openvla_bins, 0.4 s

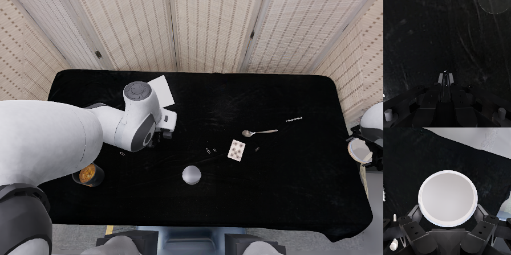R 547 80 677, 1 41 91, 28 87 -40, 81. L -139 42 818, -1 42 91, -13 90 -41, 7. Camera 861, -1 -41 -91

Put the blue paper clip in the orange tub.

128 128 128 128 128 128 126 146 144 120 127 128 127 0
